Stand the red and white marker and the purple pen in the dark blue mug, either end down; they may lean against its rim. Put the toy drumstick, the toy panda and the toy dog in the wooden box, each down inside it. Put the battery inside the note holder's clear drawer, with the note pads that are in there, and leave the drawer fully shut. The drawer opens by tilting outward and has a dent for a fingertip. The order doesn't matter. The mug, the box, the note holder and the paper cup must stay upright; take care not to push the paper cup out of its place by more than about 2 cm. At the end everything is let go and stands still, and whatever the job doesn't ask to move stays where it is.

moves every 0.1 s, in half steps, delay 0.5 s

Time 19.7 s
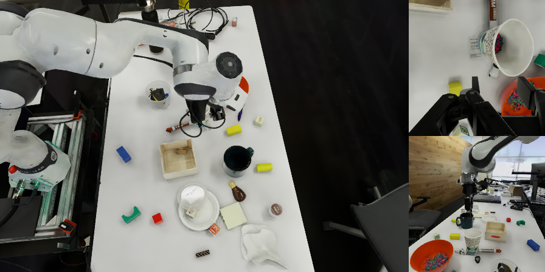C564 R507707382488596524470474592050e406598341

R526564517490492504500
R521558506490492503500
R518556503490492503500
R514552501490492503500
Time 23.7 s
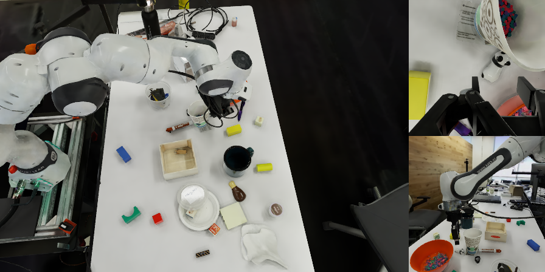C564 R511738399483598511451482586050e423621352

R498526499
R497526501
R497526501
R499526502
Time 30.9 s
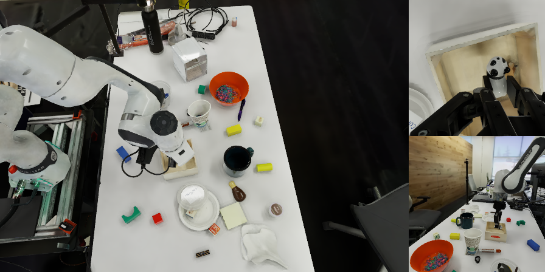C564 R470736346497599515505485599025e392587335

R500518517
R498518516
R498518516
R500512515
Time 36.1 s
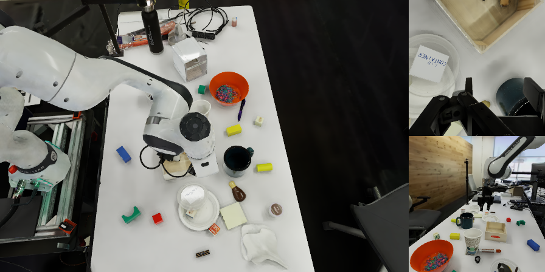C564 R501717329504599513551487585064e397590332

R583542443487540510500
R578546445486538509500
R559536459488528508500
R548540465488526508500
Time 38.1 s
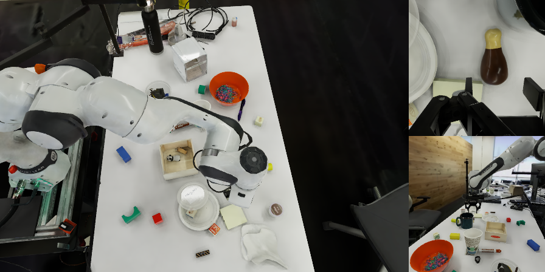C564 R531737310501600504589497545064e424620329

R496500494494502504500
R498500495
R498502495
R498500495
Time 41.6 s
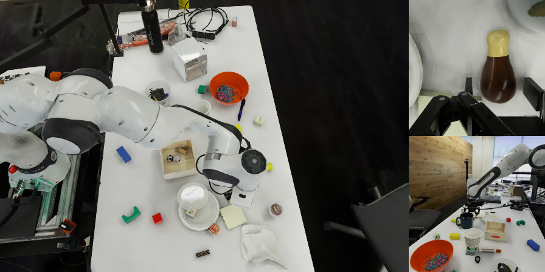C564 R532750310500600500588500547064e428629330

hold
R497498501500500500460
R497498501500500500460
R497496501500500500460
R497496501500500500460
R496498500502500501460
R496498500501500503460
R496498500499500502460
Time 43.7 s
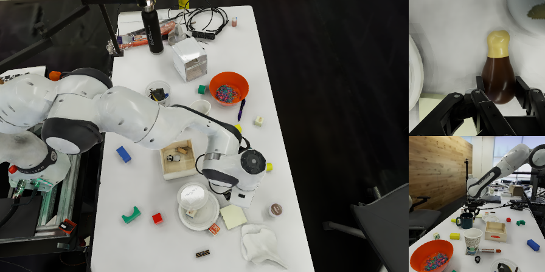C564 R532750310500600500588500547041e428629330

R502468494
R500438489
R495418485500492500490
R487410484497484501490
R465418495495470502490
R447428503492458503490
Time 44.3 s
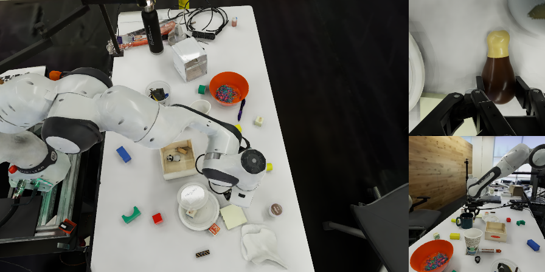C564 R532750310499600500588501547041e427627330

R429442517490450504490
R419450530488448504490
R415456540488446504490
R418460545487444501490
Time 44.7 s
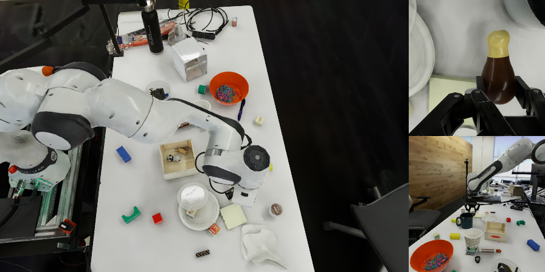C564 R532737309500600500585500552041e424621331

R419466547487442499490
R421470548488442497490
R422474551488442497490
R424474551488444497490
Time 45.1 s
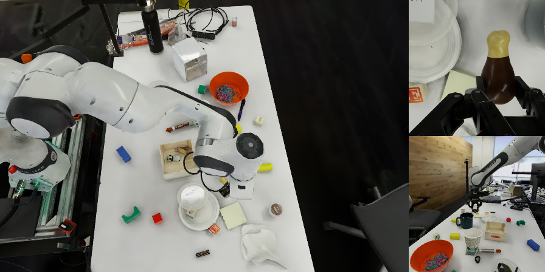C564 R522729312496600495570506571041e418610333

R427476553488442497490
R429478554490442498490
R433482555491442496490
R437484557491442496490
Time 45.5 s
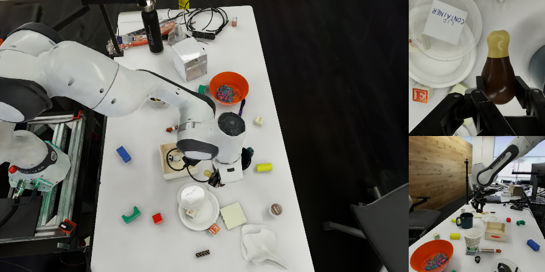C564 R509725319496599489548511587041e409600336

R438488557489442496490
R441492561489442496490
R445500562490442494490
R451506564491442494490
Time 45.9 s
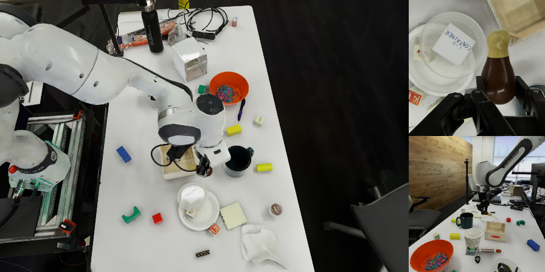C564 R497723328497599484523516596041e400592338

R462518558491444494490
R474526554493444495490
R494542532496460494490
R511552515498474495490
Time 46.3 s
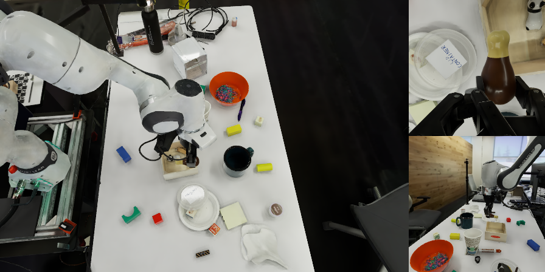C564 R485723336500598479496521598041e393587340

R524542505500486494490
R533546498500490494490
R538546496500492494490
R539546494501494492490
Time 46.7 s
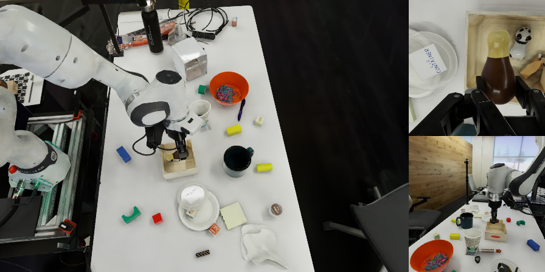C564 R477728344504597476472525593041e390586342

R540538497501496492490
R542534497499496491490
R543528500499496491490
R544526502499498491490
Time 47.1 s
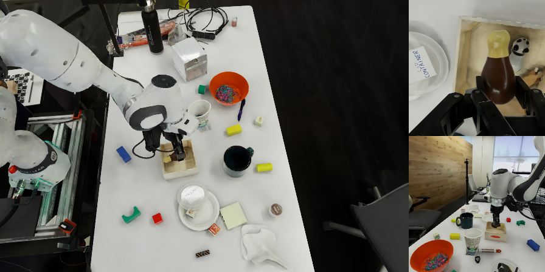C564 R475734343504597476468525591041e392587343

R545518505501498492490
R545520505501498492490
R545520505499498491490
R544524502499498491490
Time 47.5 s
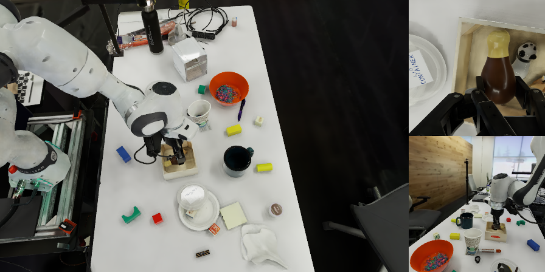C564 R475739342505597476467524591041e395589343

R544522502499498491490
R543516506501498492490
R544512509501498492490
R544508509501498492490
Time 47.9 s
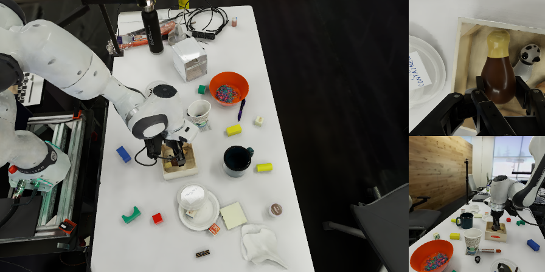C564 R475741341504597476467524591041e397590343

R544506509501498492490
R542506508501498492490
R536508508500498494490
R524508505
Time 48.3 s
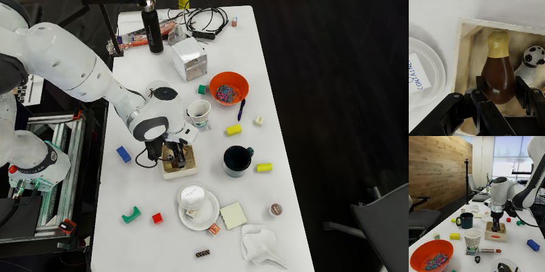C564 R475742341504597475467525591041e399591343

R512506503
R504502501
hold
R497496501
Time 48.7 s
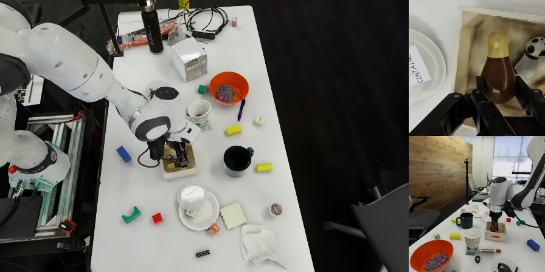C564 R479743341507597476467525591041e400592343

R496496500
R496496500
R496496500
R496496499
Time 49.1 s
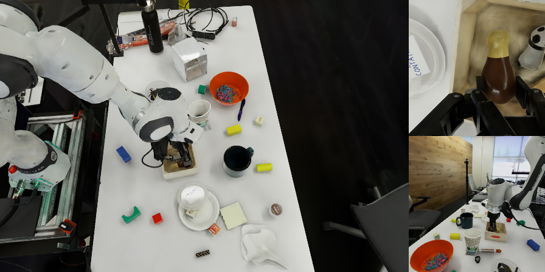C564 R481744342508597476467526591041e402593344

R496496499
R496496499
R496496499
R496496500500500500514
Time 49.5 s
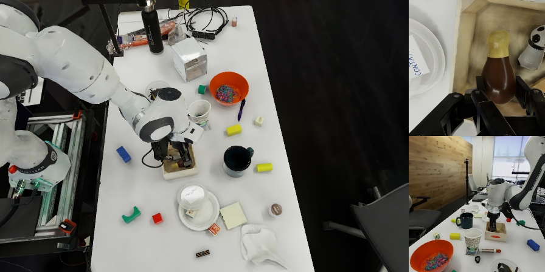C564 R481744342508597476467525591041e402593343

R496496500500500500509
R496496500500500500509
R496498500
R496498500
R496500500
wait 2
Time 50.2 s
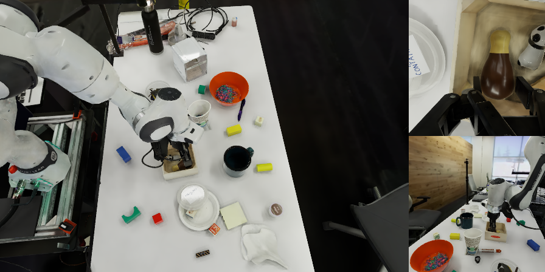C564 R481744342508597476467525591049e401593343

hold
hold
hold
R500468506
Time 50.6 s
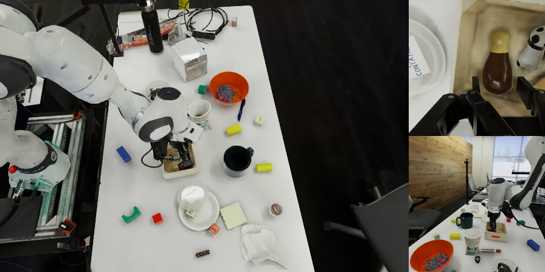C564 R480743342508597476467525591049e401593343

R498434510
R496396509499500502485
R491368507500502504485
R495384479503502510488
R500410452506502513500
R507448428507502516500
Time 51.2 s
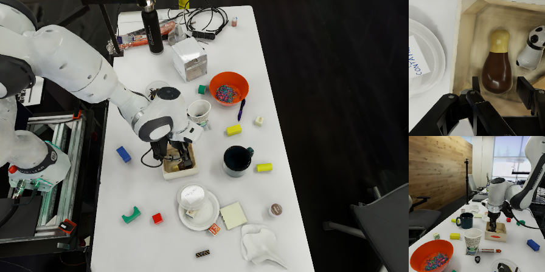C564 R481741343509597476467526591049e398591343

R517476419509502516500
R527494416509502516500
R534500419509502516500
R538508420508502518500
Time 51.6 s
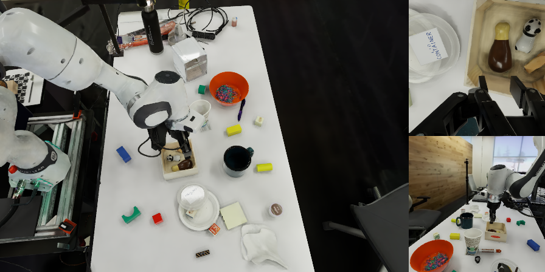C564 R482723341508596475468526591034e390586341

R542514422508502518500
R546518422508502518500
R549522420509502516500
R549524420510502517500
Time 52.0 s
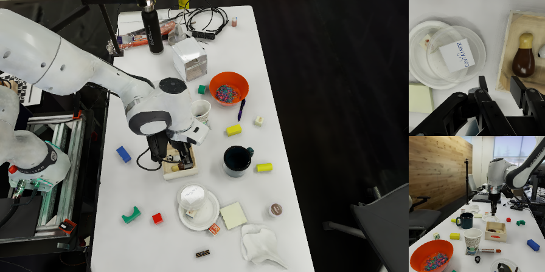C564 R483718327502597477469523592034e388584337

R549526420510502517500
R549528420510502517500
R549530420510502517500
R549534420510500517500
